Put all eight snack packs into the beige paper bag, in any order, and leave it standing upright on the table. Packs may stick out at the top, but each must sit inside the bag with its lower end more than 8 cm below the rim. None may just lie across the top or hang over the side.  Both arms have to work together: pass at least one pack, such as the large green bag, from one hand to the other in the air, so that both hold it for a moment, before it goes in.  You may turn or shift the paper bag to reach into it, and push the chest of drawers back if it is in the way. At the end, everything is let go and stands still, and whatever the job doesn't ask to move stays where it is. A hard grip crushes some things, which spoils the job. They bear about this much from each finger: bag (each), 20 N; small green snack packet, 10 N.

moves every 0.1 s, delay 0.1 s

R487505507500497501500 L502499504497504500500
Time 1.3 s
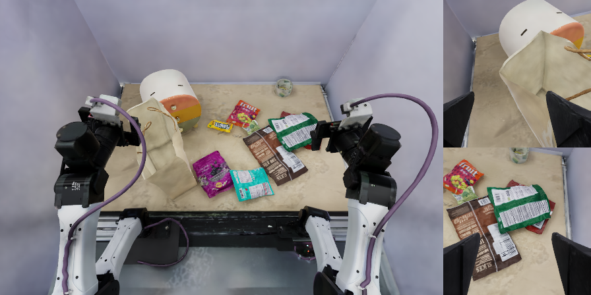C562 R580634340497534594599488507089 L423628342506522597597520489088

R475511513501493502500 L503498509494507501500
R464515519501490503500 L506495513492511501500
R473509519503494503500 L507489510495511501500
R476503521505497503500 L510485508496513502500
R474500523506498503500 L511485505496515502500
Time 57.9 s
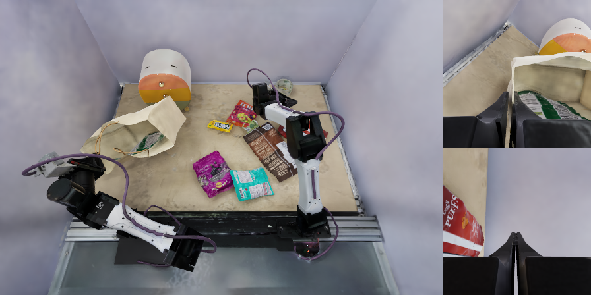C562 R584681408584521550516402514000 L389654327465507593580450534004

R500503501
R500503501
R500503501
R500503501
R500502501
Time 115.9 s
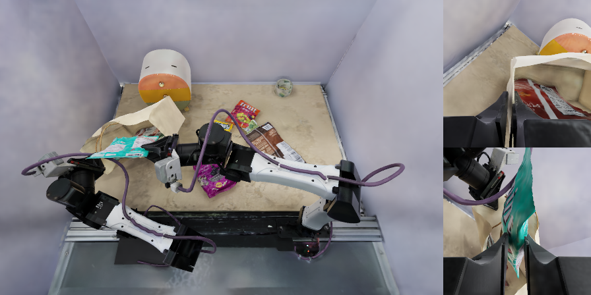C562 R443620311400499493497419559018 L389654327465508593580450534005

R489521529507503492504
R490522530507504491500
R490520528507504491500
R491515525508504493500
R492510522508503494500
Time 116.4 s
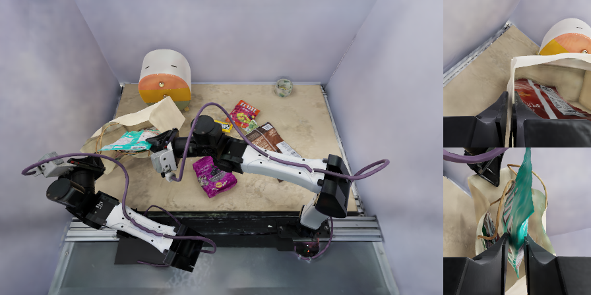C562 R441630321401511499491418556018 L389654327465508593580450534005

R494504516507502496500
R494502515506502497500
R495500513506502498500
R494500513506502498500
R494499514505502498500
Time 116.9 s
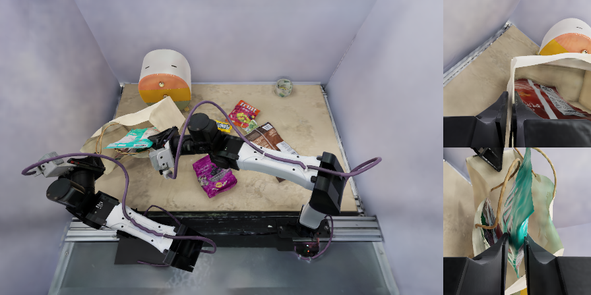C562 R440634325401516502488416554018 L389654327465508593580450534005

R494499514505502498500
R495498514505502498500
R495498513505502499500
R495496511505501499500
R495496511505501500500
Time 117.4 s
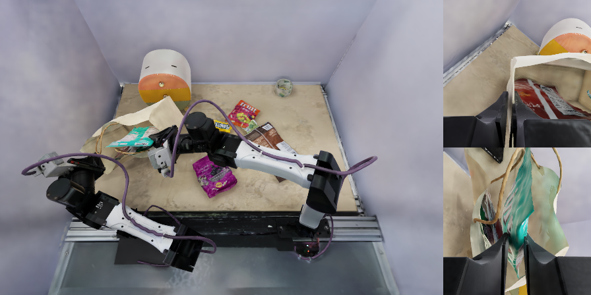C562 R440636327402519504486416552018 L389654327465508593580450534005

R495497510504501500500
R496496509504501500500
R496496509503501500500
R496497509503501500500
R497497508503501500500
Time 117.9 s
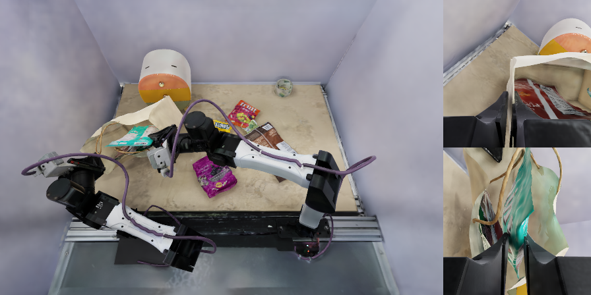C562 R439636328402519505486415551018 L389654327465508593579450534005

R499499506
R500500505
R501500504
R501500504
R501501503
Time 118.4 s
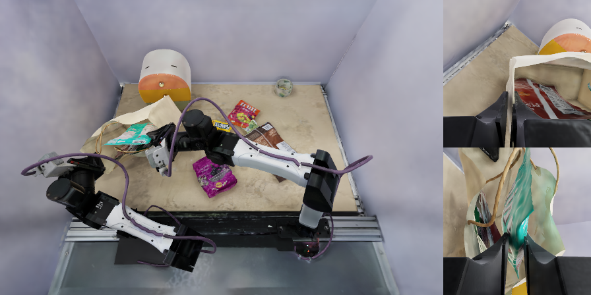C562 R438635329402519505486414549018 L389654327465508593579450534005

R501501503
R501501503
R501500503
R501501503
R501501503
R501501502
R501501502
R501501502
R501501502
R501501502
R501501502
R501501502
R501501502
hold
R500501502500501500524
R500501502500501500524
R500501501500501500519
R500502500
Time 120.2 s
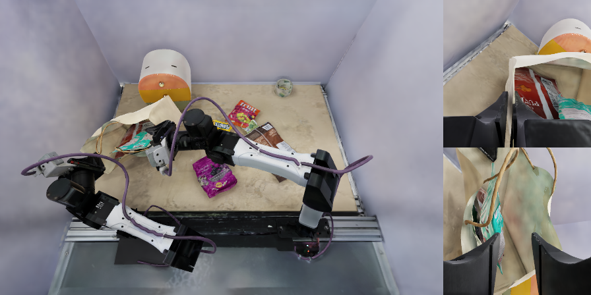C562 R438634330402518505487414548040 L390654327465508593579449534005

R500503499
R500503499
R500503499
R500503499
R500503499
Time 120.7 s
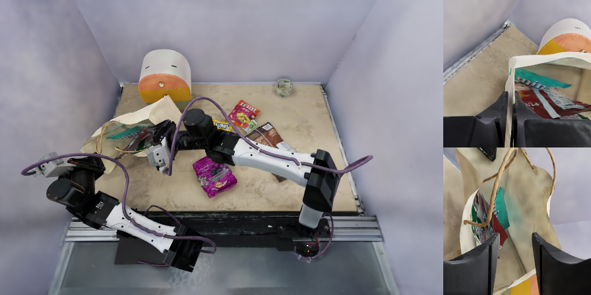C562 R438634330402518505487413548040 L390654327465508593579449534005

R512497493
R525491487
R532487484
R543481480
R547472478 L497502499
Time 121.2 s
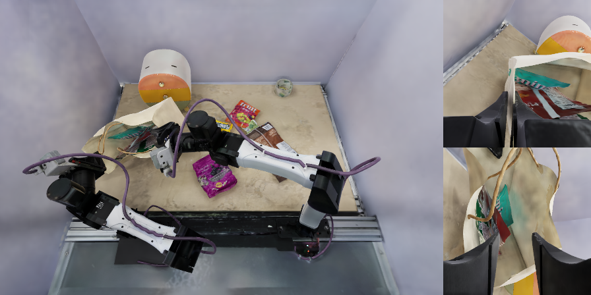C562 R447632330402519511488414549040 L390654328467507594581452532005

R540478474499496501500 L498502499
R534494478499501497500 L498502499
R530510485498507494500
R528528497498512491500
R526535505498515490500
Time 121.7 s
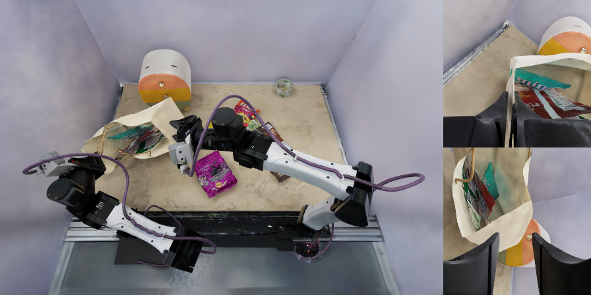C562 R461629332405521525493413549040 L390654328466507594581451533005

R517526502499510493500
R516524503500511493500
R516523505500511494500
R514519502500509495500
R516522504500509495500
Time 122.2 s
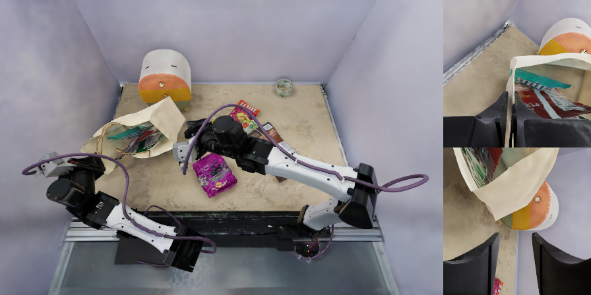C562 R470641342418532548495413549040 L390654327465508593580450534005

R516523507500510495500
R514522506500509496500
R515523509500510496526
R514525511500511497526
R511527510500510497518
